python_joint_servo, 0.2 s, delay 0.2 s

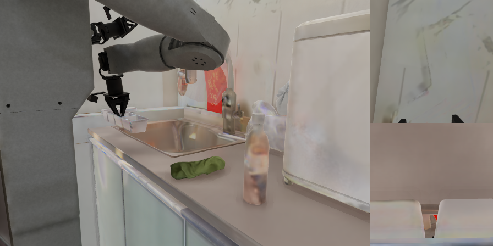R joints -64 -11 100 113 37 -13 88, 285 179 847, 13 2 -99, -7 100 1, 3. L joints -21 23 15 -150 35 18 -27, 417 347 1220, 93 21 30, 17 -97 16, 30. Camera -10 -785 1002, 51 84 -18, 85 -52 0
right.servo_j([-1.114, -0.186, 1.742, 1.968, 0.653, -0.221, 1.542])
right.gripper.move(0.003)
left.servo_j([-0.375, 0.400, 0.270, -2.625, 0.618, 0.319, -0.466])
left.gripper.move(0.030)

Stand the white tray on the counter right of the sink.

right.servo_j([-1.140, -0.330, 1.746, 2.119, 0.639, -0.220, 1.565])
right.gripper.move(0.000)
